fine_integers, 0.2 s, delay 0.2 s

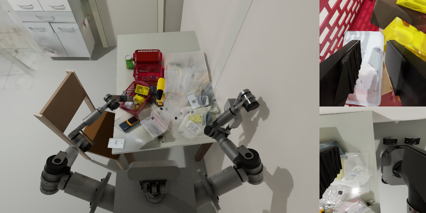R 340 -443 229, -5 1 -100, -100 1 5, 72. L 650 179 74, 50 -32 -80, -23 -95 23, 29. Camera -148 -11 1242, 53 -3 -85, -4 -100 1
34005,-44259,22924,21898,-22116,-591,7177,65026,17924,7436,27251,-2210,8004,2874

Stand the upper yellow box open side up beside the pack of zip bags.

34000,-44239,22924,21885,-22132,-575,7177,65259,16040,8817,27241,-4652,8704,2682
